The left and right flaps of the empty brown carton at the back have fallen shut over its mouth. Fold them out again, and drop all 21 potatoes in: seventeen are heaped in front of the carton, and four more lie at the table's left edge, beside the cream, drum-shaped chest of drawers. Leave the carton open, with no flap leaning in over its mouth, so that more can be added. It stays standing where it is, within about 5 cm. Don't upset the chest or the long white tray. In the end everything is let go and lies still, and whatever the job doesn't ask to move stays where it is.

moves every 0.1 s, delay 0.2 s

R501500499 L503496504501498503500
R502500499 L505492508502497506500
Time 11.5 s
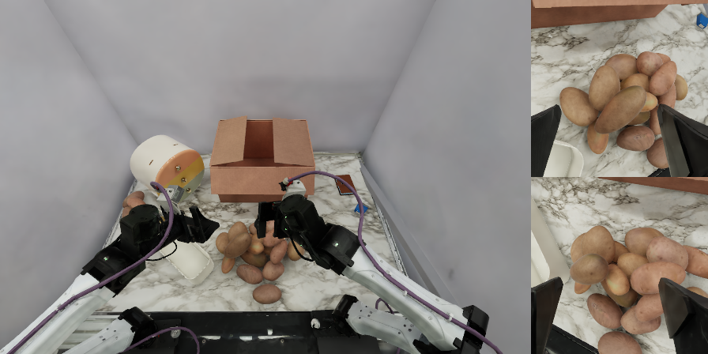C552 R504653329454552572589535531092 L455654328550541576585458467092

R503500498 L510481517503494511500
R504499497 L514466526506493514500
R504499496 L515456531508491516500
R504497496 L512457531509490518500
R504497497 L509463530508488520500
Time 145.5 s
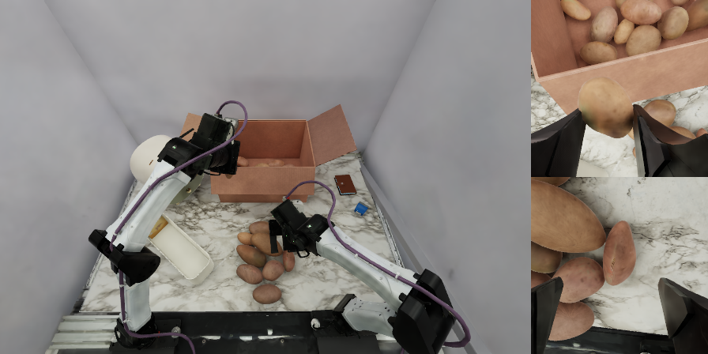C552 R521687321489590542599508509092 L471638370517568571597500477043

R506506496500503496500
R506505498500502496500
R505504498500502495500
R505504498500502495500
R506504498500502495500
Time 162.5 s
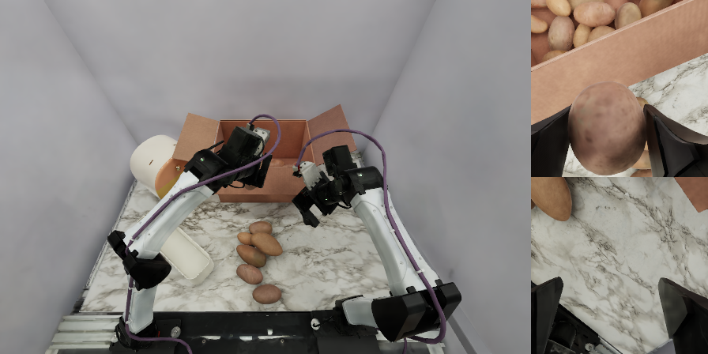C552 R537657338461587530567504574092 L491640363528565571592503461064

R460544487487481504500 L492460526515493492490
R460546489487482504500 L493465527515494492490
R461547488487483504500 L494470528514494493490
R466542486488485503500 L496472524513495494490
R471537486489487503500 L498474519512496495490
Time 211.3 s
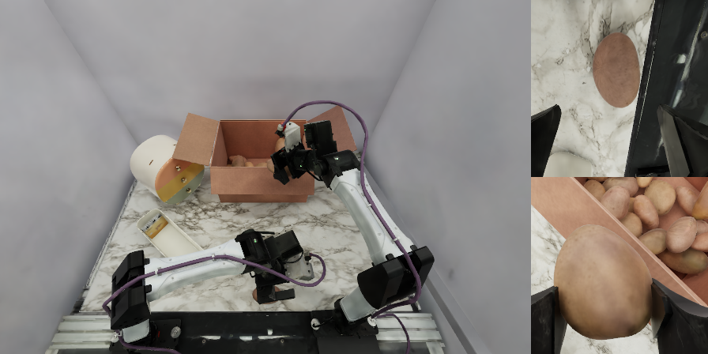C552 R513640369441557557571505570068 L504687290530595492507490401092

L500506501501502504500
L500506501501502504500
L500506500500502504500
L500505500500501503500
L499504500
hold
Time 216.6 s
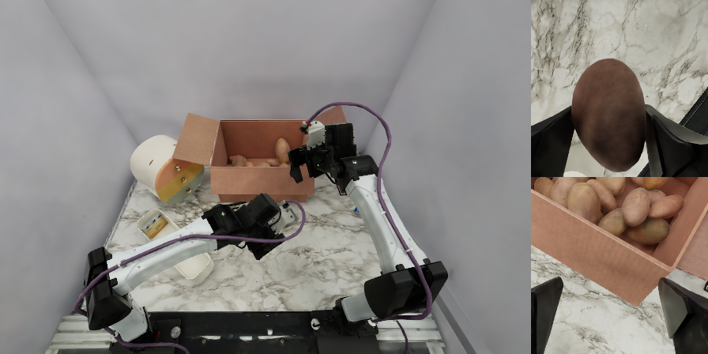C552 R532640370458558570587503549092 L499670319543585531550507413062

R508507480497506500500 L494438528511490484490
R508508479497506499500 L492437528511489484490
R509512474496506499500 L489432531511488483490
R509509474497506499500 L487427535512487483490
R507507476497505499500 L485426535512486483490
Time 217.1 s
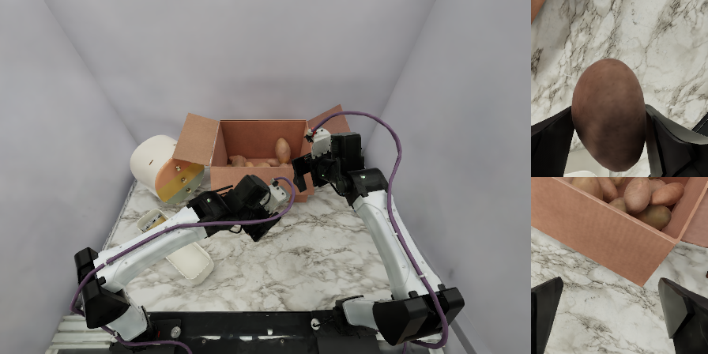C552 R534639362460557572588503547092 L497659330546578542560506421062

R505508482496505499500 L487436527511489485490
R504511484495504499500 L487442527510489486490
R504514484494504499500 L486446529509489487490
R504515486493504499500 L488449526509491488490
R504512484494504499500 L488453533509490489490
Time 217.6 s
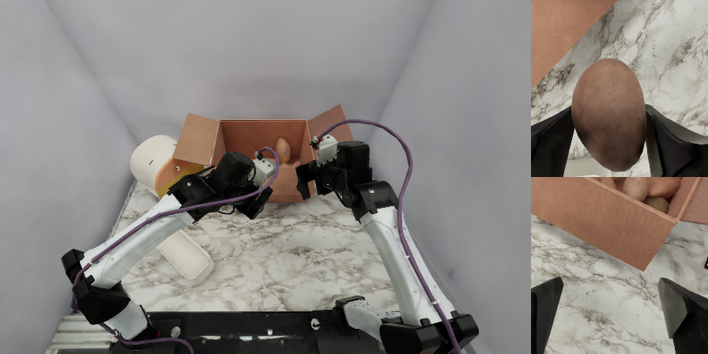C552 R536638355461555574589502546092 L493644341548569554571504430062

R505512483494504499500 L488463536508490491490
R506514480493505499500 L488471537506490493490
R506515478493505499500 L487475536506491494490
R506515478493505499500 L488476529506493495490
R506517478493505499500 L491476523507494495490
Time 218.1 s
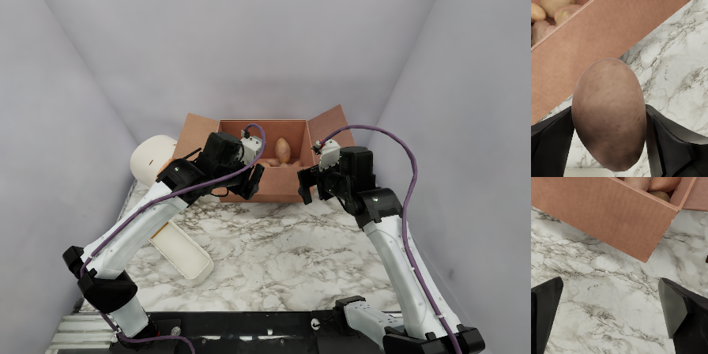C552 R537638351461554575589502545092 L488636352546563562579503439062

R505517479493505499500 L493475519507495495490
R505518480493505499500 L494476518507496495490
R504517484493504499500 L493476520507496494490
R503516489493504498500 L492477521507496495490
R502515493492504498500 L494476517507497495490
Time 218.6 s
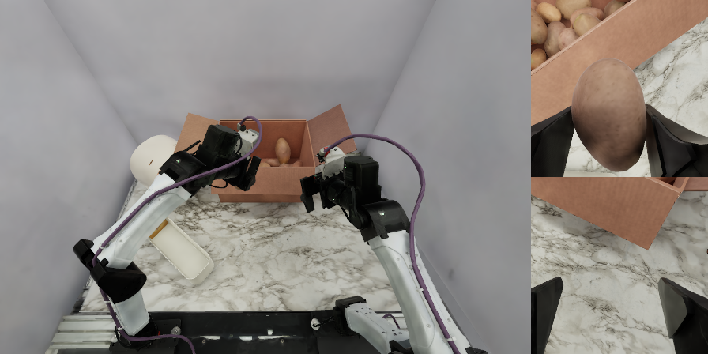C552 R538639346463553576590502543092 L485637359542564564582503443062

R502516494492504498500 L497475515507497495490
R502516494492503499500 L497475513507498495490
R502515495493503499500 L497476513507498495490
R502514495493503499500 L495477515508498495490
R501512497495502499500 L495478515507498495490
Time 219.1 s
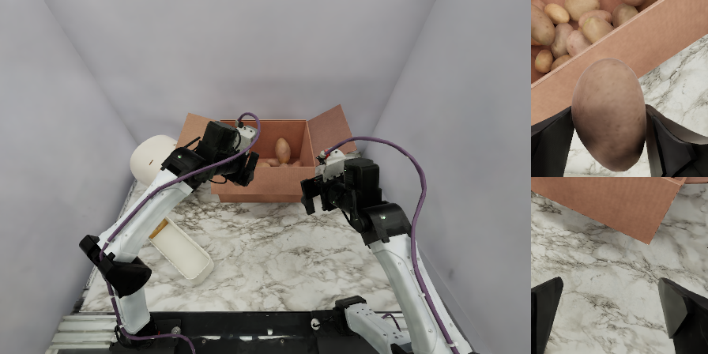C552 R539639344464554576591503542092 L484637363540564565584503445062

R501508499496501499500 L495477516508498495490
R501504500 L498477514508498495490
L499475512508499495490
R500498501 L501473510508499495490
R500496501 L500471509509499494490
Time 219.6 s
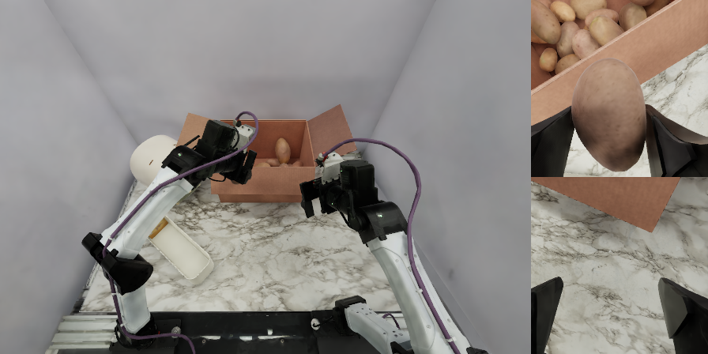C552 R539643343466559573592504540092 L482639366538565566585503447062

R500496501 L500472508508499495490
R500496501 L499473507508500495490
R500496501 L499474507508500495490
R500496501 L499480505506500496490
R500496501 L500486503505500497490
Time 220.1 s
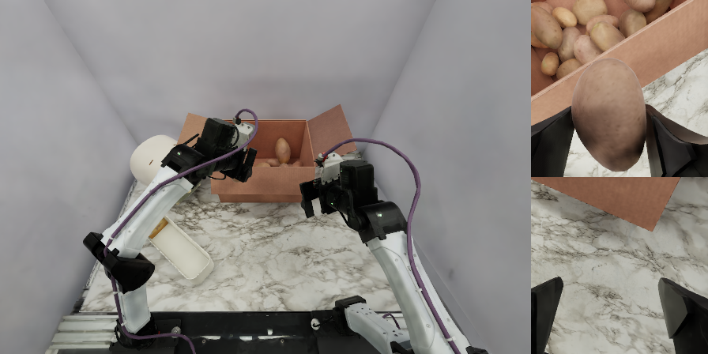C552 R539643343466560573592504539092 L482637367539563567585503448062

R500496501 L501488500504501498490
R500496501 L501489499503501498490
R500497501 L500491498
R500497501 L500492497
R500497501 L499493497
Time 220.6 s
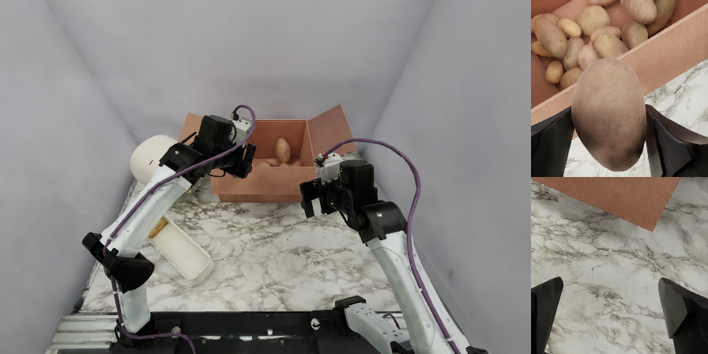C552 R539643343466560573592504539092 L482635369540559570586503449062

R500497501 L499493497
R500497501 L499495498
R500497501 L500498499
R500497501
R500497501 L501503500
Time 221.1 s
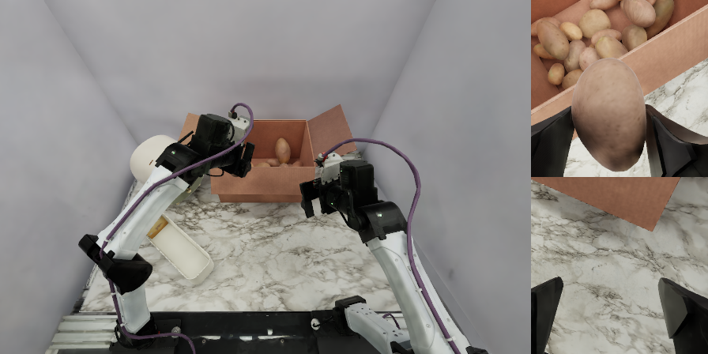C552 R539643343466560573592504539092 L482632368541558571586503448062

R500498501 L501505500
L501505500
L501505500
L501504500
L501504500
L500504500
L500504500
L498497510501500498490
L495490519504500495490
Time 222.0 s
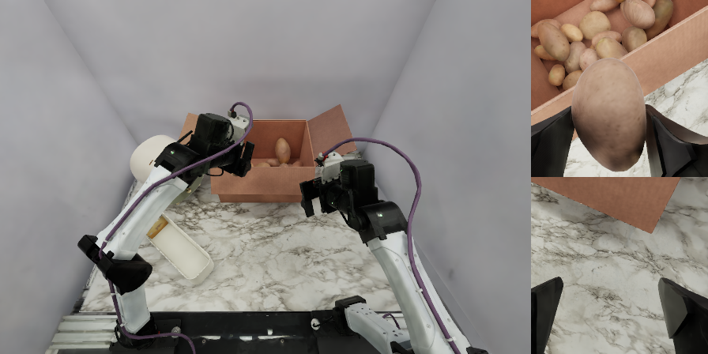C552 R539643343466559573592504540092 L482631368541557571586503448062

L493482529508499493490
L491481538510498492490
L489488544510497493490
L489494546509498493490
L488503547508498495490
L487508548507499495490
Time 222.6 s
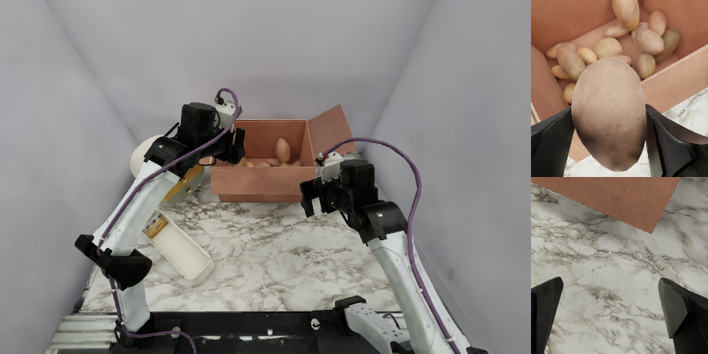C552 R539643343466559573592504540092 L476623377542547578588501452062

L490511549507499496490
L494513549507499496490
L502521546506500497490
L508527542506500498490
L512531533506500498490
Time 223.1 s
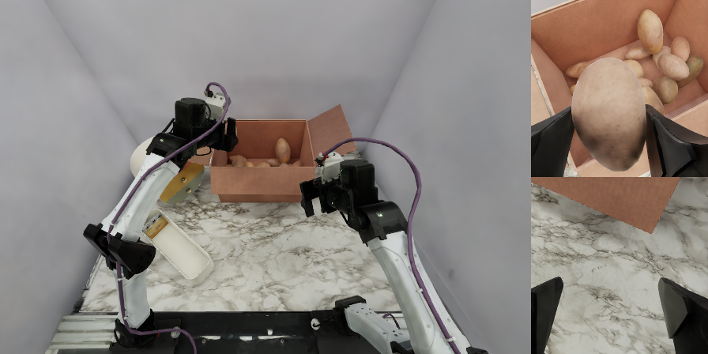C552 R539643343466559573592504540092 L470626393539540583590500457062

L514535527505500499490
L512535521504499500490
L510528516503499500490
L506515510503499500531
L504509502502499500531
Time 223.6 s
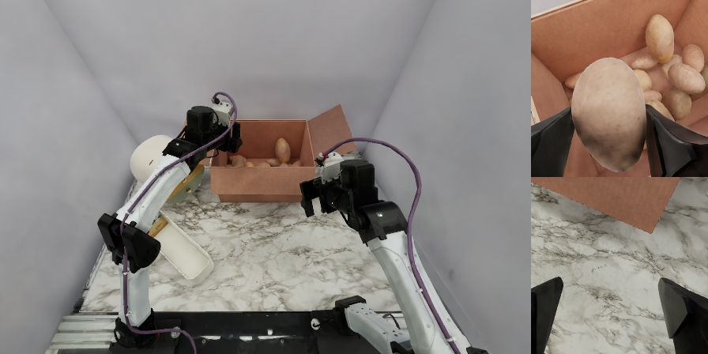C552 R539643343466559573592504540092 L472637402539537584591501458062

L500504490498500501529
L494506477493500504500
L490506464490501505500
L488506454488501506500
L488516449486502507500
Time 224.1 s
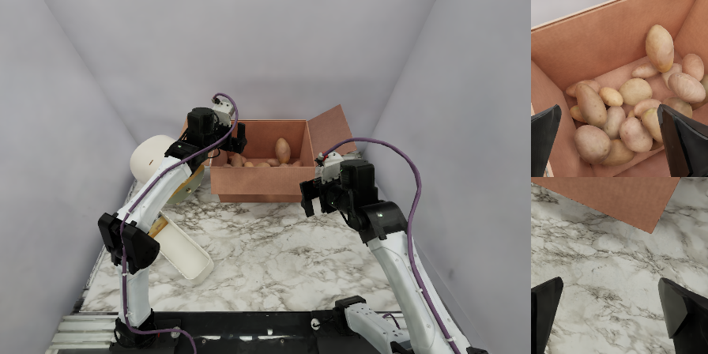C552 R539643343466559573592504540092 L472634402539533586591501458092

L490525449484503508500
L491536450483503509500
L492542452482503509500
L492539451483503509500
L492531450485503508500
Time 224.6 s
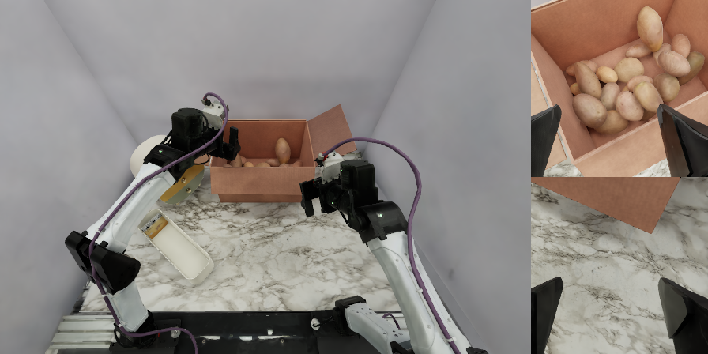C552 R539643343466559573592504540092 L468629386540538583590502456092

L491525451487504507500
L491522451488504506500
L493524459488503506500
L495528465488502506500
L498532472488502507500
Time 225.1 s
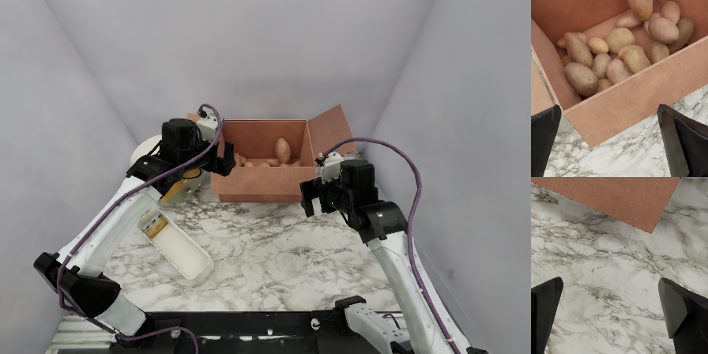C552 R539643343466559573592504540092 L466629370542545579588502453092

L498536475487502507500
L497534476487502507500
L497531476488501506500
L497530475489501506500
L497529475489501506500
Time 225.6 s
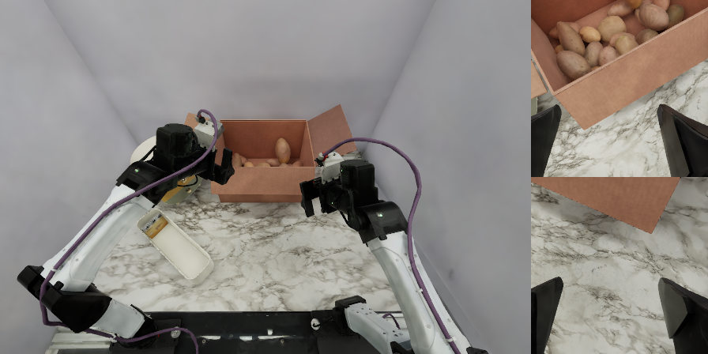C552 R539643343466559573592504540092 L466628363543547577587502450092

L496530480489501506500
L495530483489500506500
L495532484489500506500
L496532482489500506500
L496531481488500507500
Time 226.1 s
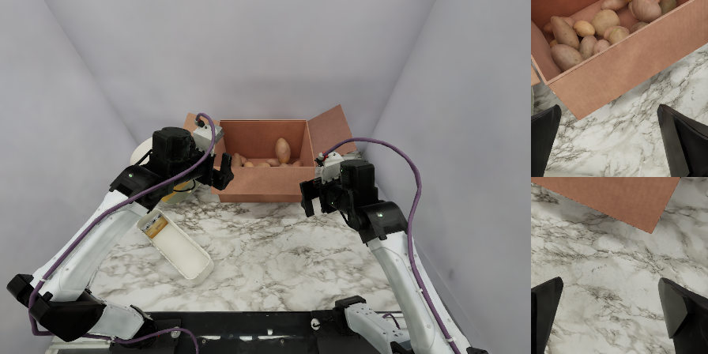C552 R539643343466559573592504540092 L467628358545548575585502448092

L496529481489500507500
L496529483489500506500
L495528486490500506500
L495527488490500505500
L495528490490499505500
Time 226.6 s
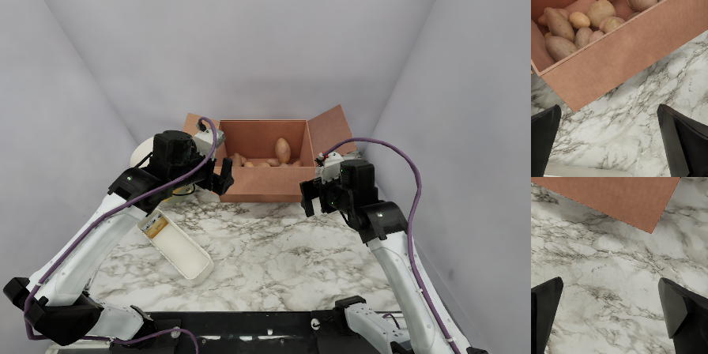C552 R539643343466559573592504540092 L467629354545551573585502447092

L496529491490499506500
L496529491490499505500
L496528491491499505500
L496526493491499505500
L497519494494500504500
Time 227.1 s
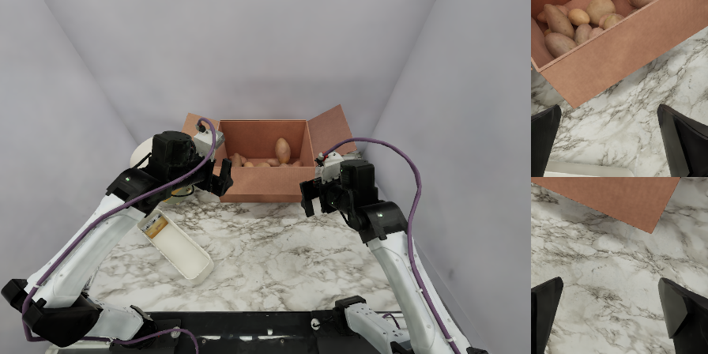C552 R539643343466559573592504540092 L466630353544553572584502447092

L499509498497500502500
L500505500
L501502501
L501502502
L501501502
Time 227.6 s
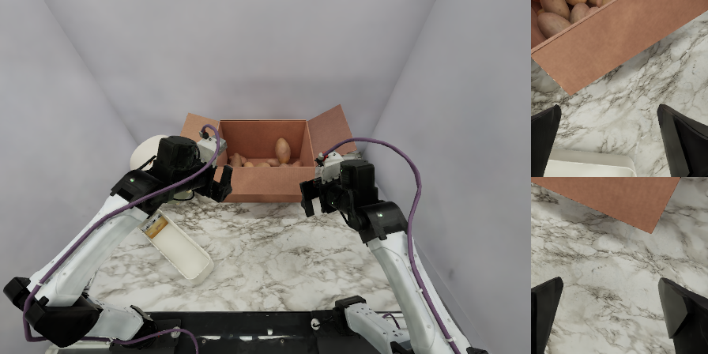C552 R539643343466559573592504540092 L465635351542559569584502447092

L501500502
L501500502
L501500502
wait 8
L501498501
L501498501
L501498501
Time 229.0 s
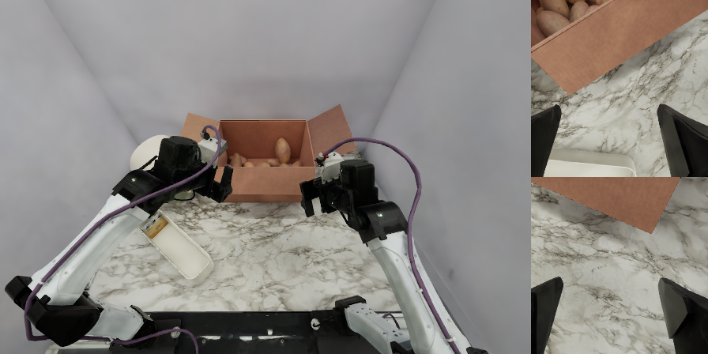C552 R539643343466559573592504540092 L465636351542559569584502447092

L500498500
hold
hold
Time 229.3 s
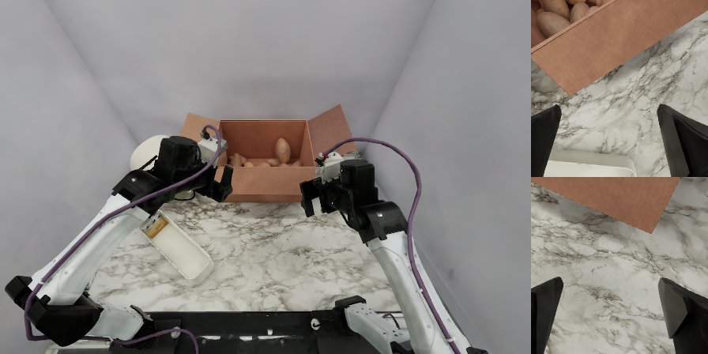C552 R539643343466559573592504540092 L466636352542559569584502447092

done
